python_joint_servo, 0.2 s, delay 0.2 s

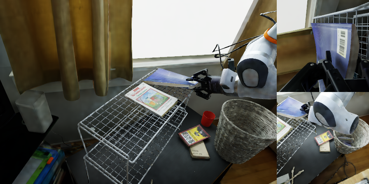R joints -32 16 14 -144 126 131 107, 556 -41 422, 81 41 -43, -40 -17 -90, 38. Camera 11 445 870, 74 -31 -60, -34 -94 7
arm.servo_j([-0.554, 0.272, 0.251, -2.510, 2.191, 2.288, 1.870])
arm.gripper.move(0.038)

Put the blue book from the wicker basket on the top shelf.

arm.servo_j([-0.539, 0.292, 0.237, -2.496, 2.173, 2.288, 1.849])
